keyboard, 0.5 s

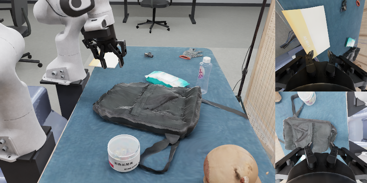R -98 401 859, 18 98 -8, -95 20 24, 62. L -236 518 1317, 44 83 -33, 73 -55 -41, 53. Camera 601, 0 52 85, 100 0 0

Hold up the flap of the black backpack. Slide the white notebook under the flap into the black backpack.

R> a13 f22 w4 k3 q2 l5 x4 L> a31 s4 k2 q7 l6 z6
